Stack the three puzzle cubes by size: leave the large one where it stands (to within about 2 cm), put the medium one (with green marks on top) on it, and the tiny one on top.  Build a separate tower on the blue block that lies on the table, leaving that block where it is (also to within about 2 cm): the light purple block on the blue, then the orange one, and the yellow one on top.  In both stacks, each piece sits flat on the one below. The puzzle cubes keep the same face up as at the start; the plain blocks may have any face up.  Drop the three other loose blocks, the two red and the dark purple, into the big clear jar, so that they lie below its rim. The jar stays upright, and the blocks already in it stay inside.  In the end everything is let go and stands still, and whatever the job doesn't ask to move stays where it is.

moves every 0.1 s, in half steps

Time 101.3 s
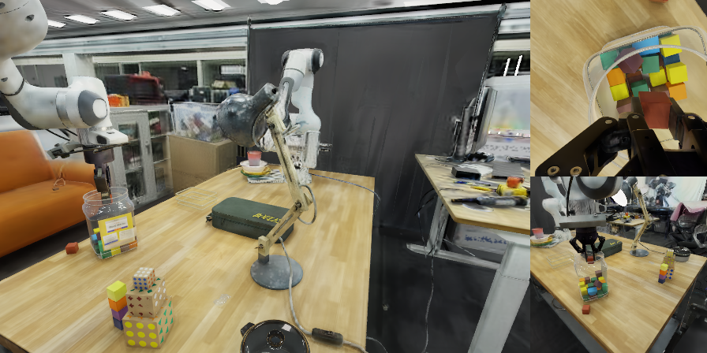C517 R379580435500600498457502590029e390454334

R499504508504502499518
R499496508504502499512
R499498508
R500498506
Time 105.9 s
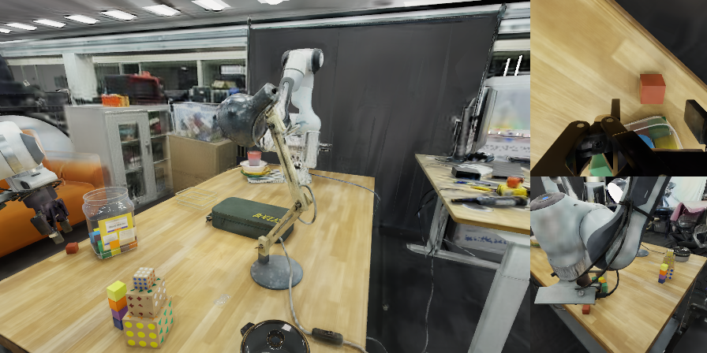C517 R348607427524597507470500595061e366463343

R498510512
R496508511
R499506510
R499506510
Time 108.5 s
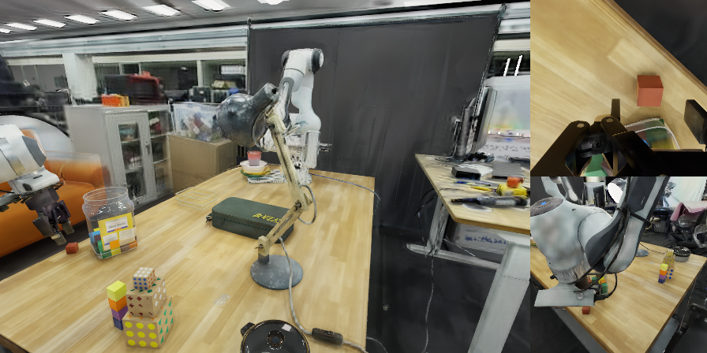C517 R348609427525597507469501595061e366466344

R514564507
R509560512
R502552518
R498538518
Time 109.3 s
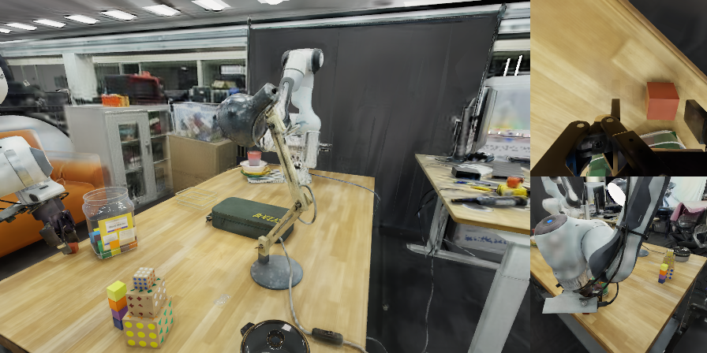C517 R351616427526596506469502595061e366471347

R493514513
R496514511503500503460
R497512508501500503460
R498506506502500501460
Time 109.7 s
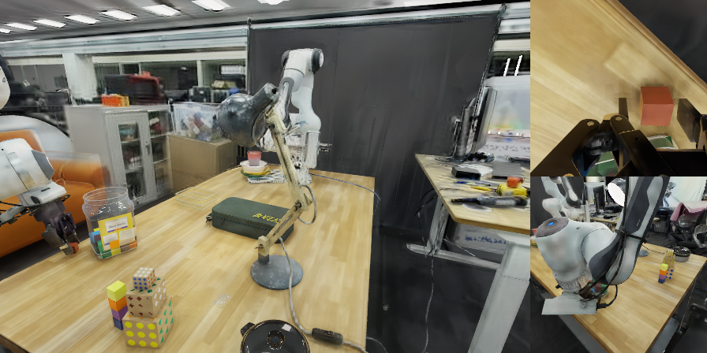C517 R350618429525597507469501595045e366472348

R499502504500500500460
R500498500500500500460
R500496500500500500469
R501496498500500500475
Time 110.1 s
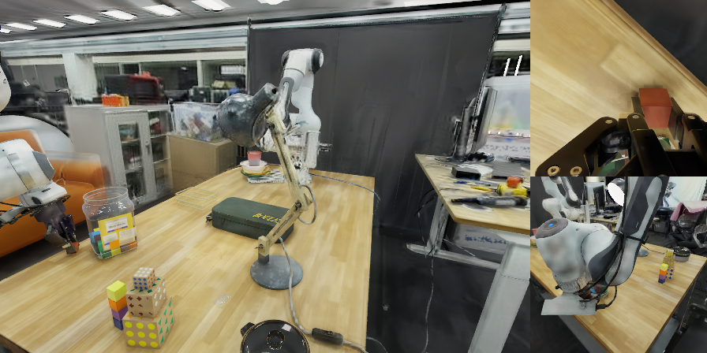C517 R350619429525597508469500595026e366472348

R501498498500500500475
R501498496500500500475
R501498496
R501498496
R501498496
R501498496
R497482497
R493466495
R484428490
R478394484497500503490
R483358475494500506490
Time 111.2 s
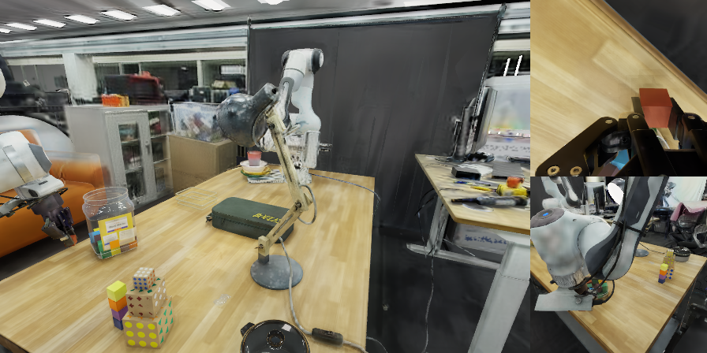C517 R348611431524596510468498595026e366468345

R492336468490500511490
R509326467488500517490
R525326466487498519490
R538334469486498521490
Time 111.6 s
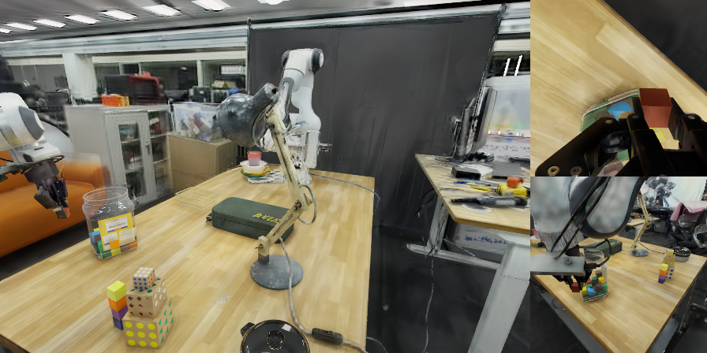C517 R348587432518598508470497595026e371455336

R542342470484496522490
R558368478484496522490
R570392486486494523490
R580432496489494519490
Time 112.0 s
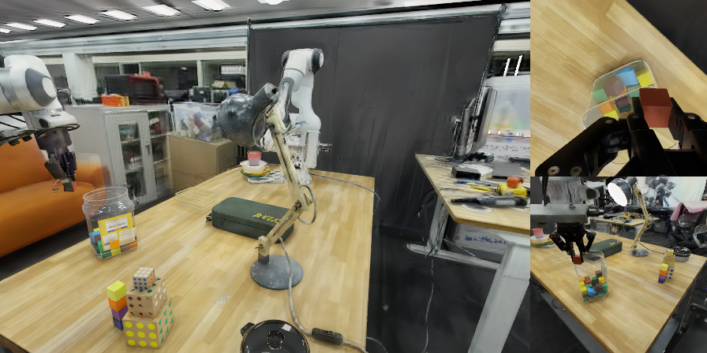C517 R358567433509599505471498596026e378446328

R580464502490494518490
R568484505490494516490
R545492505491494514490
R529496508492496512490
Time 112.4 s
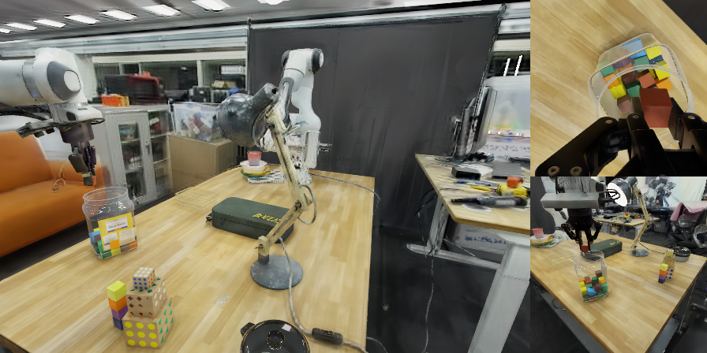C517 R372563434506600503471499596026e382445326

R520502509492496512490
R516506510492496512490
R515508512492494512490
R511508510494496511490
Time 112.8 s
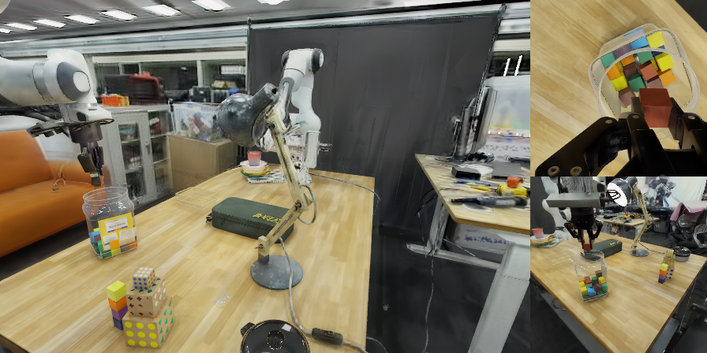C517 R376564435505600502470499596026e384446327

R507506509494496511490e505514515
R504508508494496511490
R504508508495496509490
R501510509495494509490
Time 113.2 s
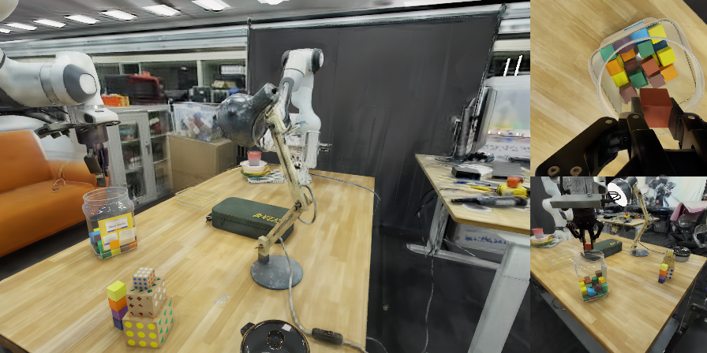C517 R379565436504600502471500596026e385446327

R497510508495494509490
R493508508495496509490
R491506507495496509490
R489502507495496507490
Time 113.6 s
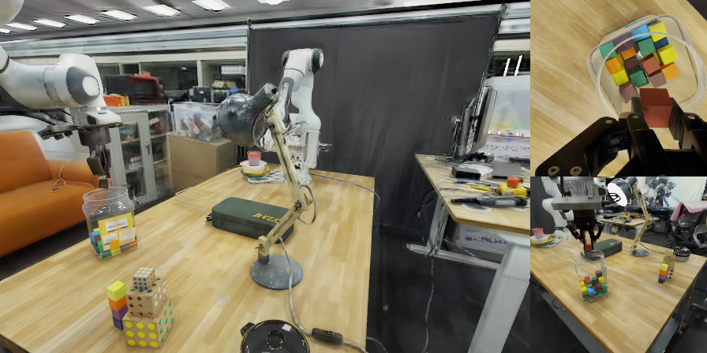C517 R380566436504600501470500596026e386447328

R488502504495496507490
R489500502495496507490
R489500502495496507490
R492500504495496507490
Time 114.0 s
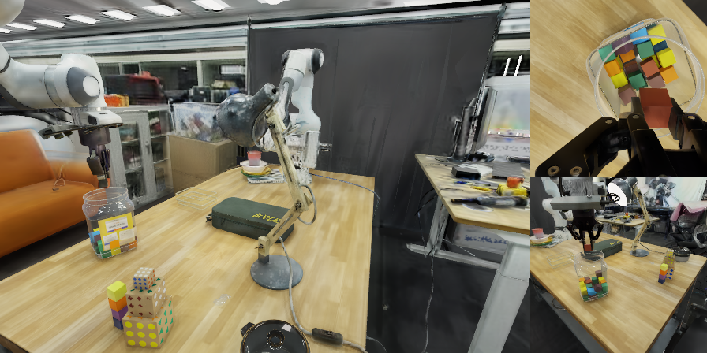C517 R379566436502600500469500595026e386448329

R495500502
hold
hold
hold
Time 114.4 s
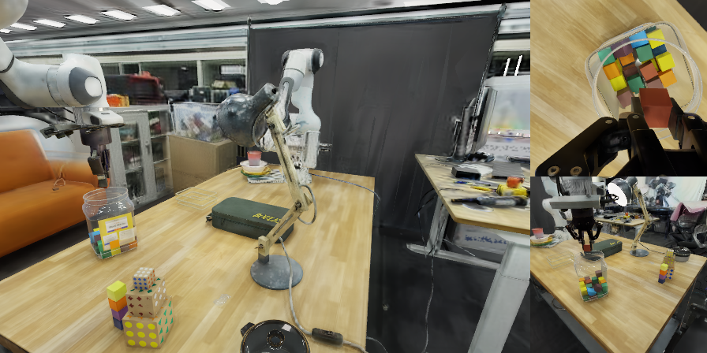C517 R379566437500600499468501595026e386448330

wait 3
R501512498
R501526498
R501552498
R500574500
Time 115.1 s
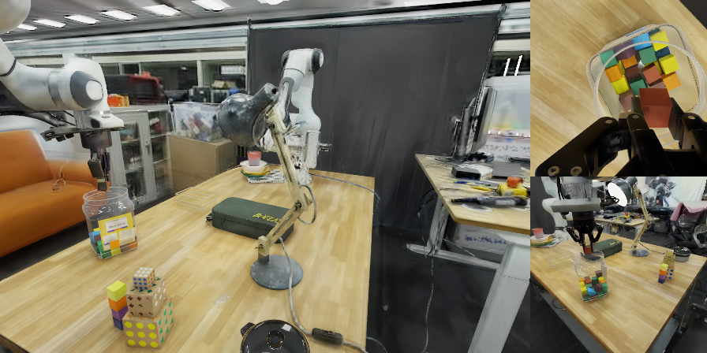C517 R378570436500600498468502595026e386450331

R501576504
R502570505
R504546506505500498519
R506522506506500496519
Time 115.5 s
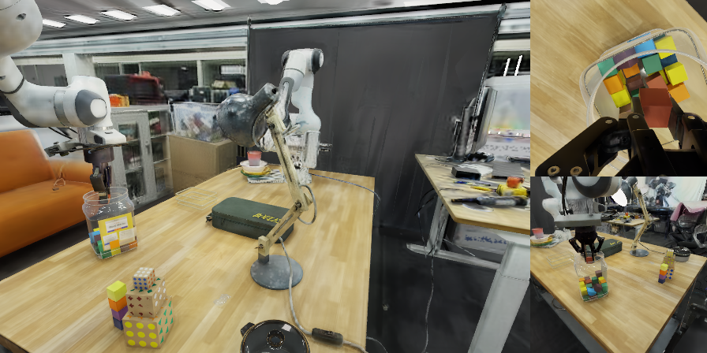C517 R378580436498600497469502595029e387454335

R507506509506500494519
R507498509506500494512
R506498506506500494500
R508498507506500494500
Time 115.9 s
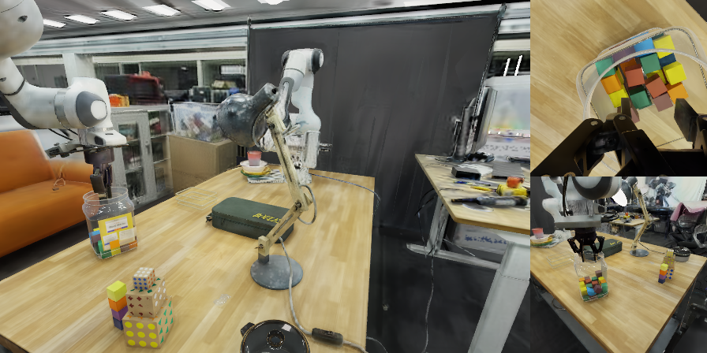C517 R378580437498600498468501595045e387454335

R508500503504500495500
R504500499
R501502496
R499502496
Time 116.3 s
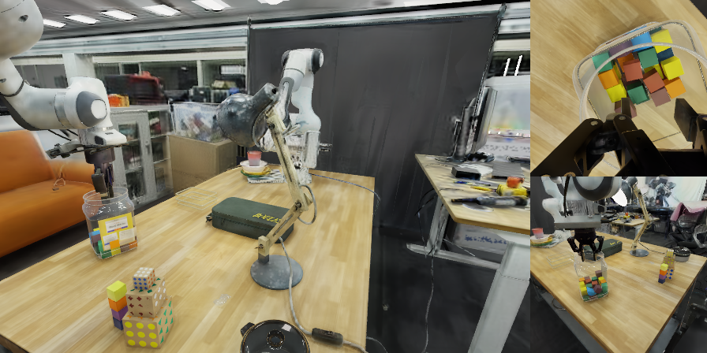C517 R379580437500600499468501595045e387454335

R500502494
R499500496
R499486496
R501472498
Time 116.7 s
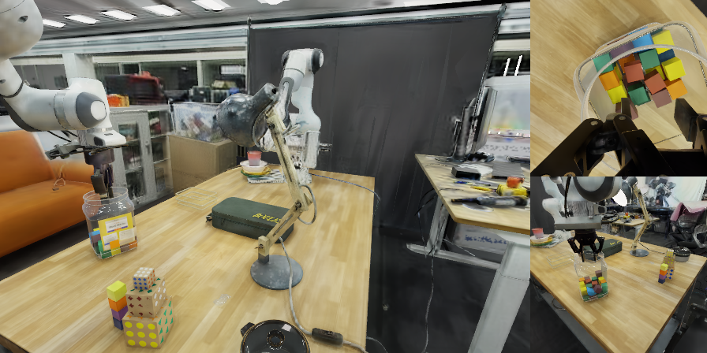C517 R379580437500600499468501595045e387454335

R501444498
R499418496
R499394491
R496380488
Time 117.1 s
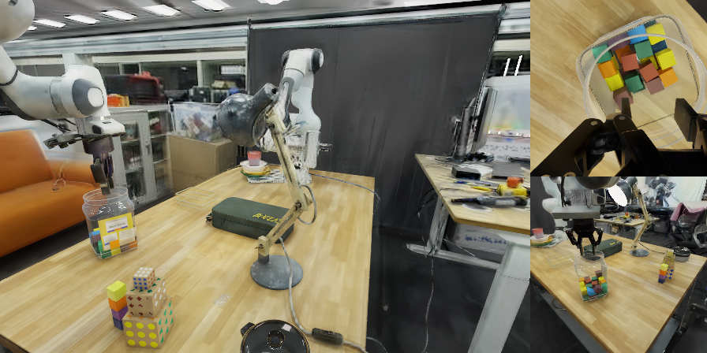C517 R380570438503600501468500595045e386450331

R492388487496500505500
R489400488495500507500
R491428488495500507500
R491448490495498509500
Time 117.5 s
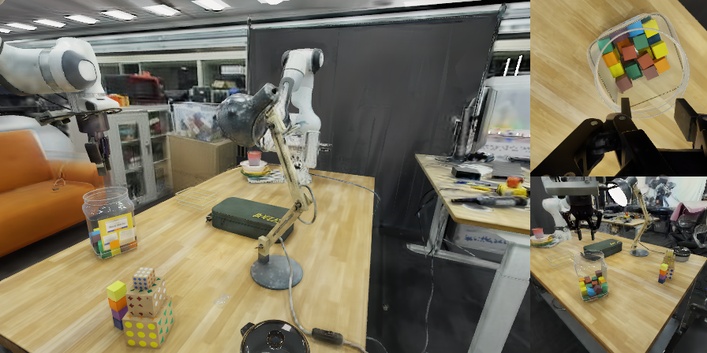C517 R380556438504600502469499595045e384445326

R490472492495498509500
R489484494494498511500
R489490494494498511500
R489492494494498511500
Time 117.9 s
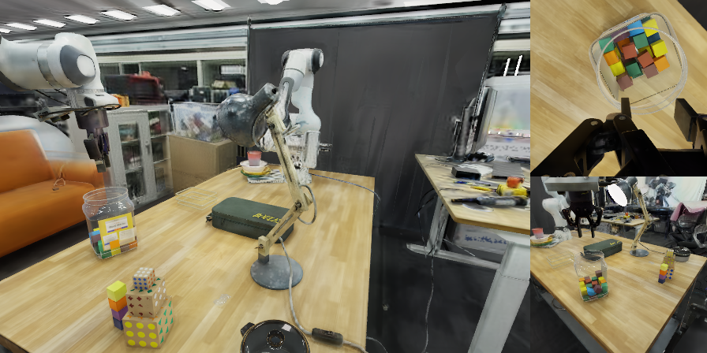C517 R380555437504600502470499595045e384444325

R489492496495496509500
R487492495495496509500
R490492499495496507500
R496494501496498505500
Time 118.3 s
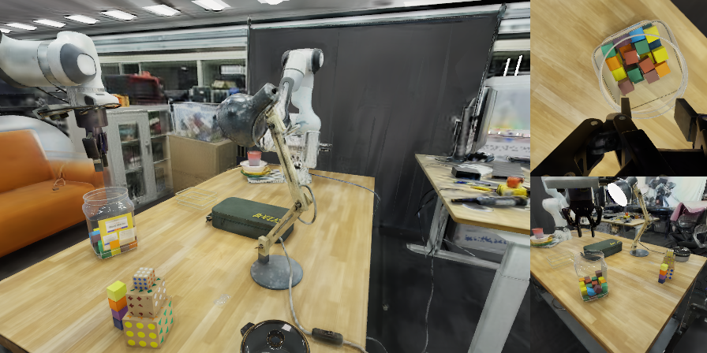C517 R379554436501600500469500595045e384444324

hold
hold
R499504504
R499506504
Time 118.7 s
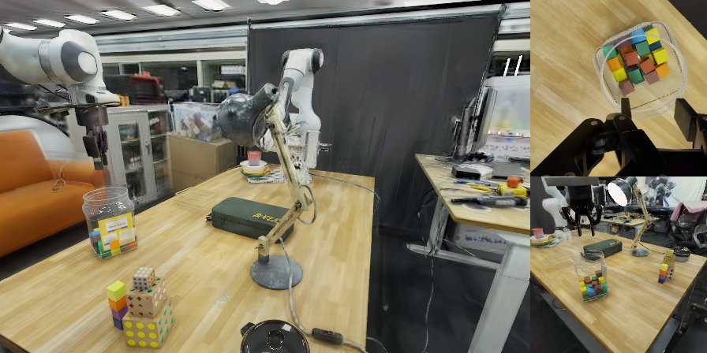C517 R379553436500600499469501595045e384444324

R499506504
R499504504
hold
hold
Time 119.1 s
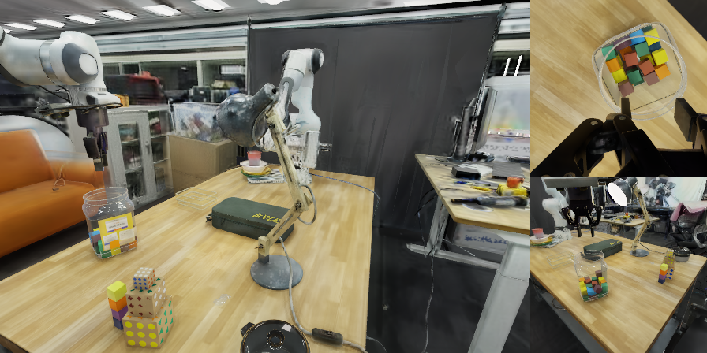C517 R379554437500600499469501595045e385444325

hold
hold
hold
hold
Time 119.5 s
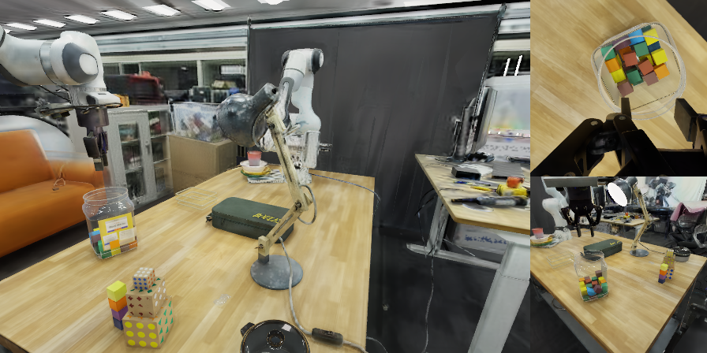C517 R379554437500600499469501595045e385444325

hold
hold
hold
hold
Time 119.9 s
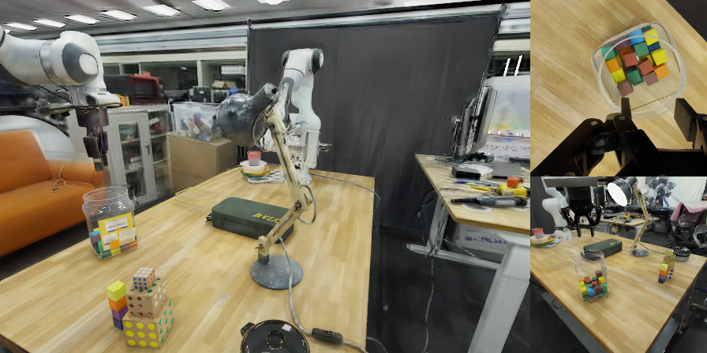C517 R378554437500600499469501595045e385444325

hold
hold
hold
hold
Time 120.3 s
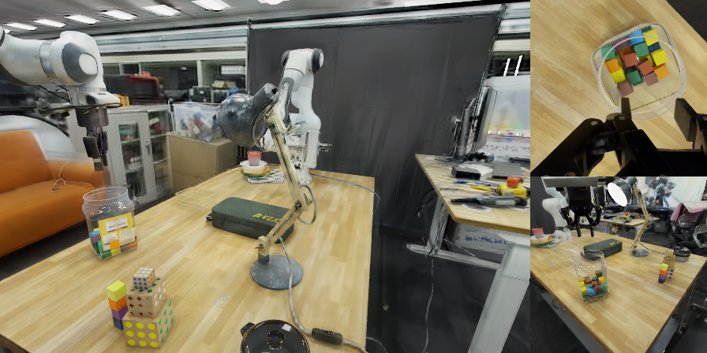C517 R378554437500600499469501595045e385444325

done
